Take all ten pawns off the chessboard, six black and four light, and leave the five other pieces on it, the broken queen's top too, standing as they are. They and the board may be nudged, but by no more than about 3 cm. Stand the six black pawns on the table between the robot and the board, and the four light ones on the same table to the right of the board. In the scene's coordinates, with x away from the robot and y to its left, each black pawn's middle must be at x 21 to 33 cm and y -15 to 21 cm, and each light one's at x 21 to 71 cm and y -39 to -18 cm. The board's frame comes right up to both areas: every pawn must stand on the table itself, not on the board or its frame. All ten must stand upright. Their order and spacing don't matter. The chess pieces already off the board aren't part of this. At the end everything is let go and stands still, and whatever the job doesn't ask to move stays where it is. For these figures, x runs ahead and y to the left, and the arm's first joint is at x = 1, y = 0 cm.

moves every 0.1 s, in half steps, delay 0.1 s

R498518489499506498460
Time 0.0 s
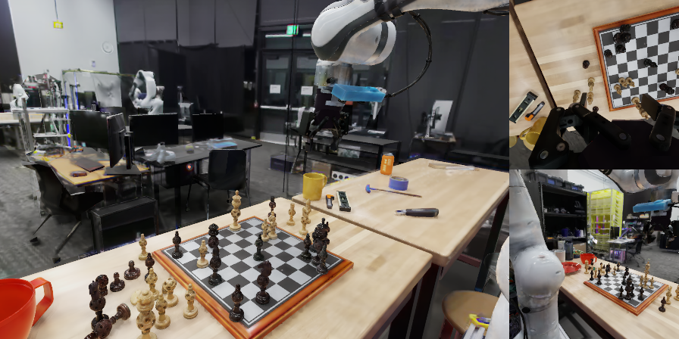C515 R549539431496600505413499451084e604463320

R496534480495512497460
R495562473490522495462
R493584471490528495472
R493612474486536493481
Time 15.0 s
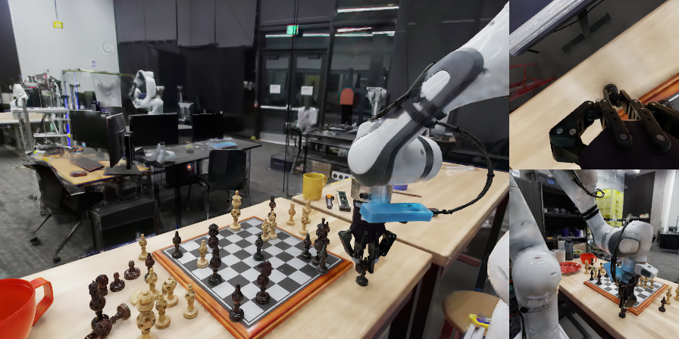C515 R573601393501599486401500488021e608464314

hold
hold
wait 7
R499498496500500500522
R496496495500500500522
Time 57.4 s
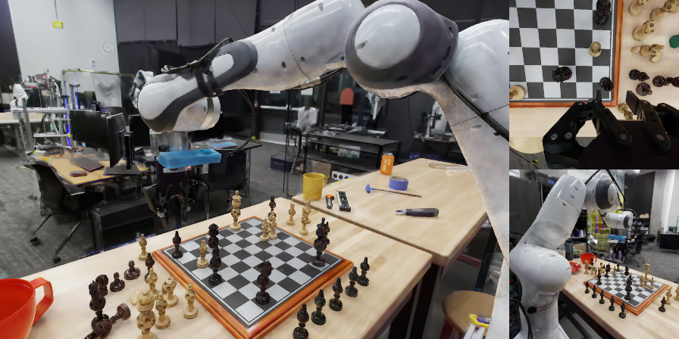C515 R458581408508599488427498432042e553487356

R500504503
R501504504
hold
hold
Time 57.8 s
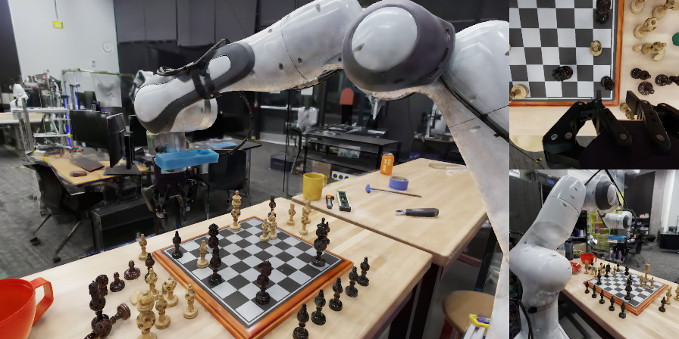C515 R457582408510599489426500433042e552488356

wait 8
R503518495
R505540490
R506560489
R505574490
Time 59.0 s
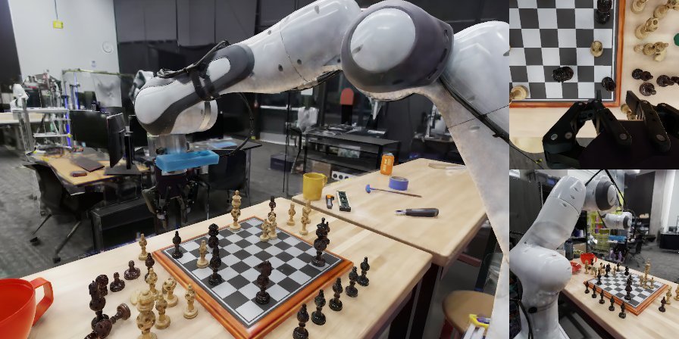C515 R458585408510599489426500433042e552489357

R503570492
R502560493
R500540497
R499522498
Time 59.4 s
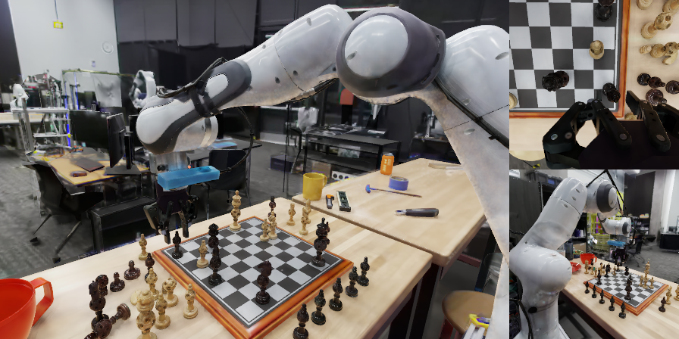C515 R459594406511599488426500433042e551490357

R498510501
R498506501
R498506501
R500506500
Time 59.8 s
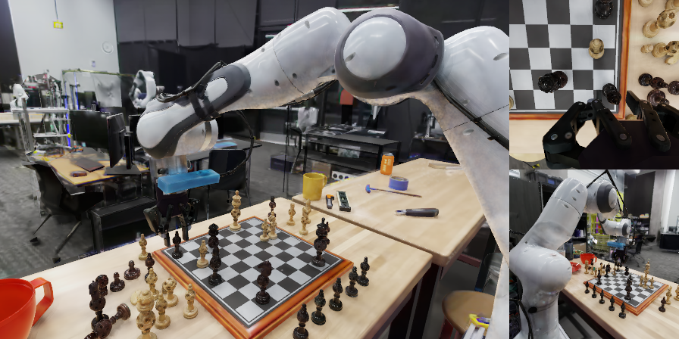C515 R458594407510599488426500433042e551490357

R504504499501500502460
R504502499501500502460
R504500499503500500462
R504496499502500499472
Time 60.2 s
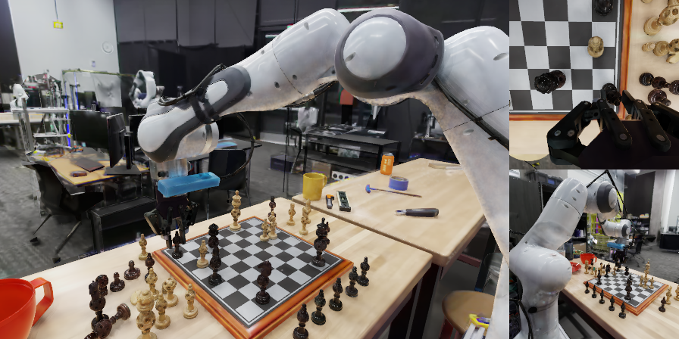C515 R458596407509599489426499433021e551490357

R504496499502500499479
R504496499500500500479
R504496499500500500479
R503496500
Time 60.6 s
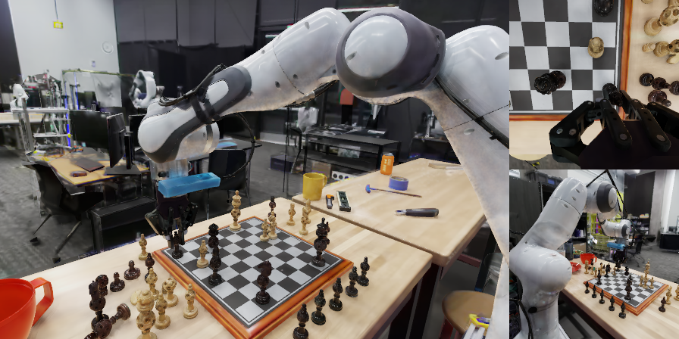C515 R459596406509599489426499432021e551490357

R501496502
hold
hold
hold
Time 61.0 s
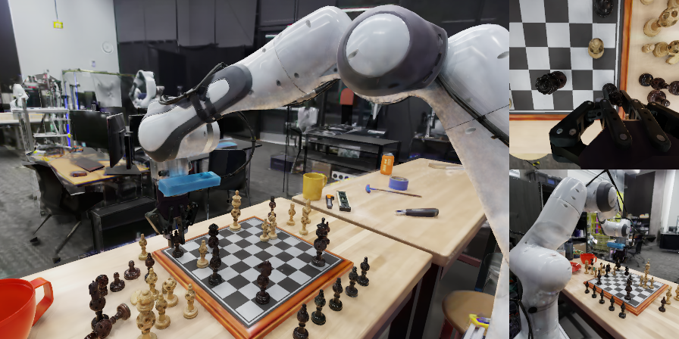C515 R459595406509599489426499432021e551489357

hold
R500484503
R498466504
R495436507
R495414507
R506384495
R515364481
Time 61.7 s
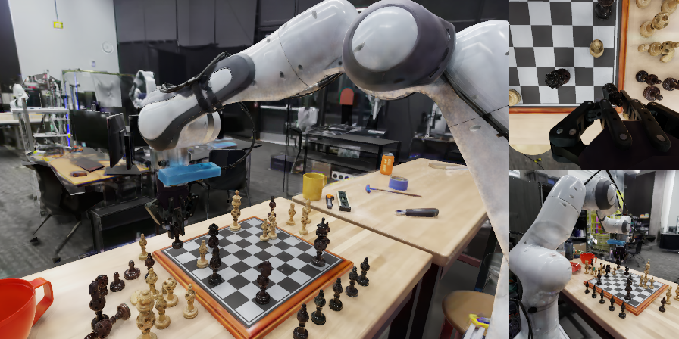C515 R459586407508599491426500433021e554486355

R548368445
R574378411
R600410378
R622438354494502500490
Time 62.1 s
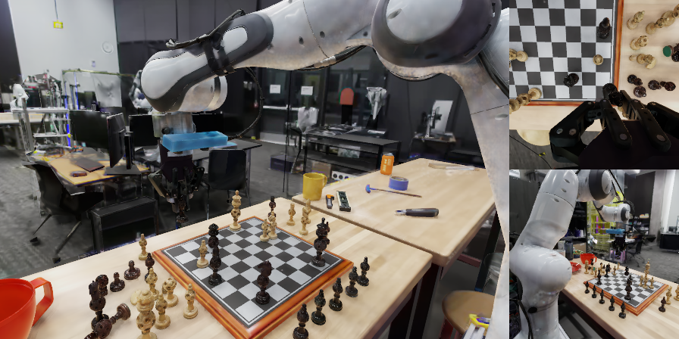C515 R465567401509599492427501432021e563477347

R637460343494502500490
R641472342
R640486344497504503490
R637494343498506504490
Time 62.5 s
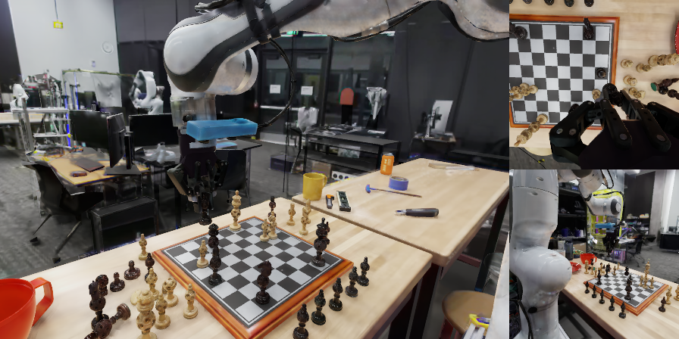C515 R485561380512599490428502431021e580467332

R632514347500506506490
R628532351500506506490
R616564362499506508490
R605588374499504508490
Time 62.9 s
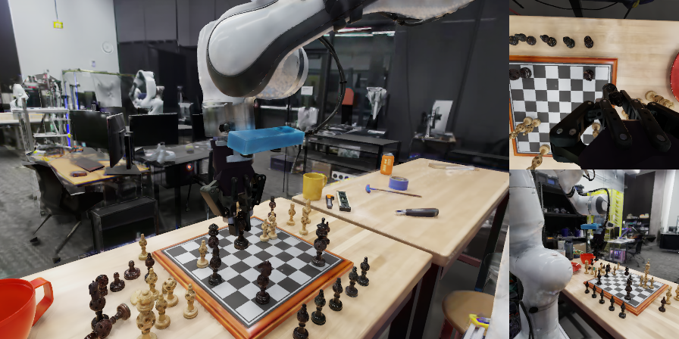C515 R504566360513599490428502431021e597464317

R584616395499504508490
R565632414500504506490
R540626436500506506490
R520614453497506505490
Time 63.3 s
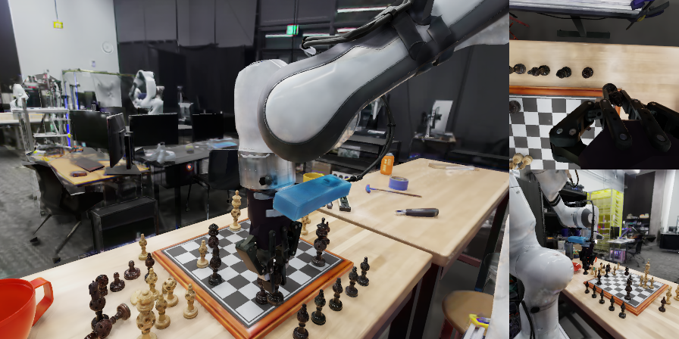C515 R518585347512599491428503431021e607464310

R501586467497506505490
R488568474495504504490
R477550477495504504490
R473540478494504502490
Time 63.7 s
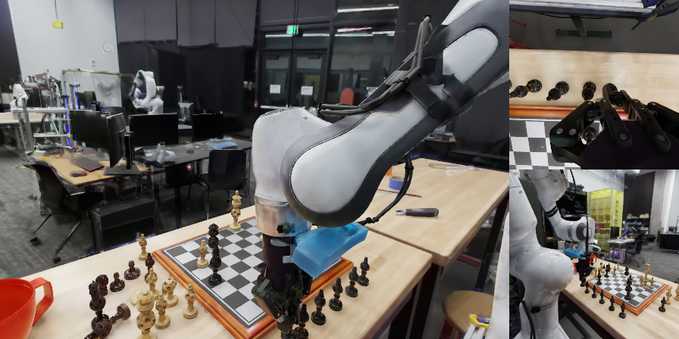C515 R522596345511599492428502431021e605464310

R472524480494504502490
R470512481494504502490
R470504481494504502490
R470498481495504504490
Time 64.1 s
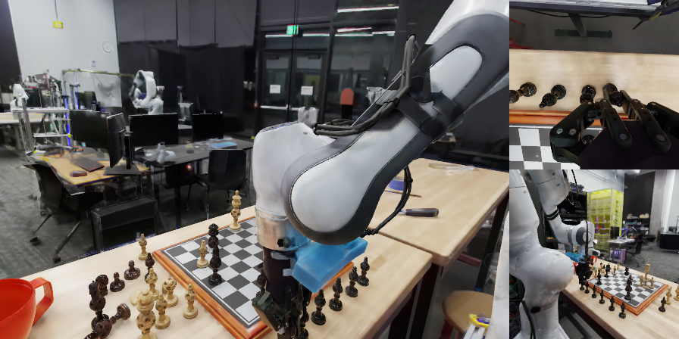C515 R522601345511599492428502431021e602464312

R471498482495504504490
R474496485495504504490
R479498492
R486498496
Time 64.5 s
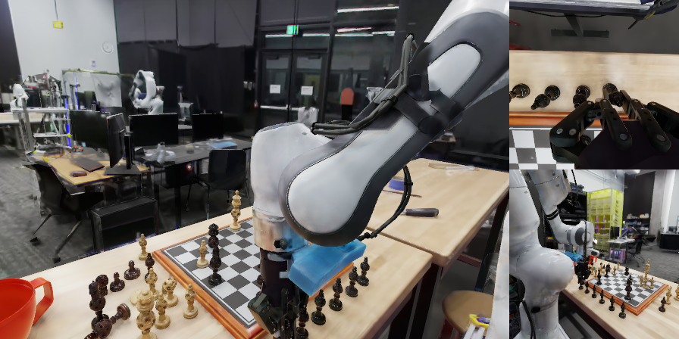C515 R520600343509599490427500432021e601464313

R492500499
hold
hold
hold
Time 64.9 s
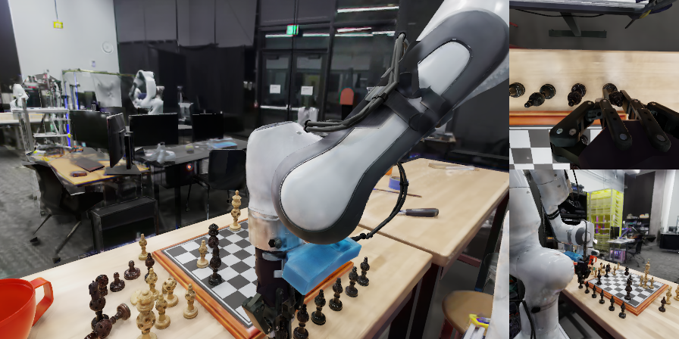C515 R518600342509599489426499433021e600464314

R504498502
R503498503
R504498502
R504498502
R504498502
R504498502
R504498502
R503496500500500500521
R502496499500500500521
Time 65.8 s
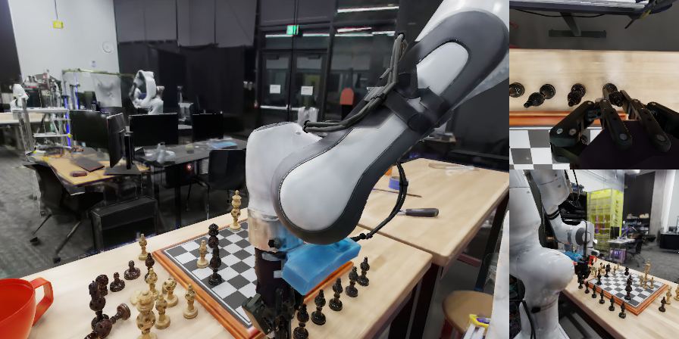C515 R518600342509599489426499433021e600464314

R502494499500500500521
R502492499500500500513
R498468501
R497446503
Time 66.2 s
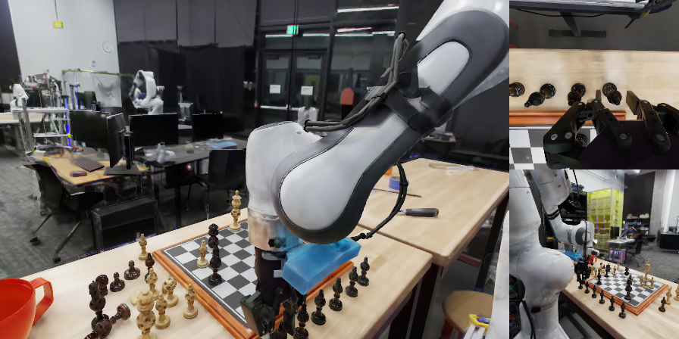C515 R518600342508599490426499432042e601464313

R492410509
R489380515502500499500
R473358542504500502500
R459348568507500502500
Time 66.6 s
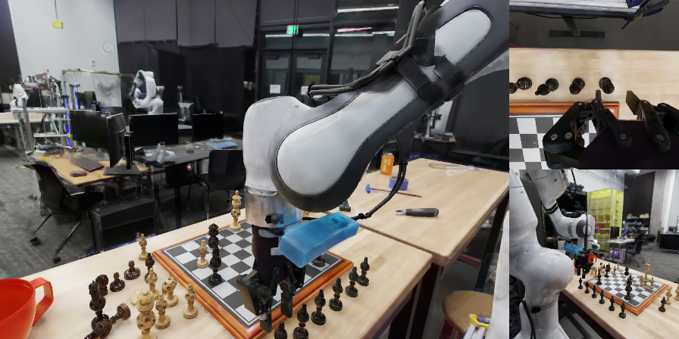C515 R515586343507599489426498433042e606464310

R437370608510500502500
R420400636508498501500
R406444657507498499500
R394480667505496496500
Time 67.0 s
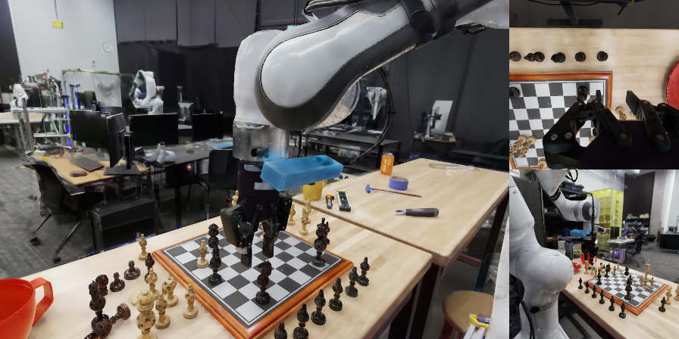C515 R504567358500600495425497434042e605464311

R386508674503496495500
R379524677503494495500
R376546674505494496500
R376562672506494498500
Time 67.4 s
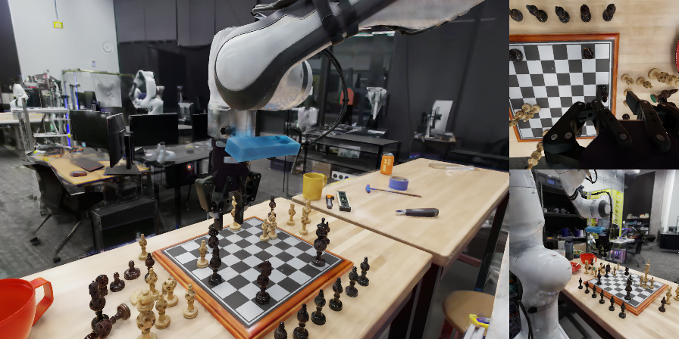C515 R489566380499600497425497434042e590465325

R404590634506494498500
R430610599506494498500
R459588560506494498500
R479556537505494496500
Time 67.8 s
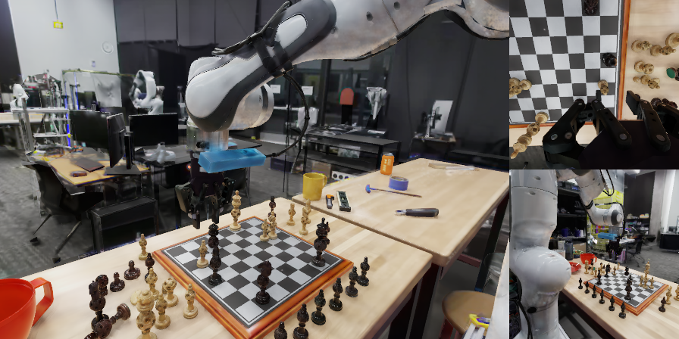C515 R478579395499600498425497434042e576468337

R491522526505494496500
R496504522506494498500
R497500521506494498500
R500504518505494496500
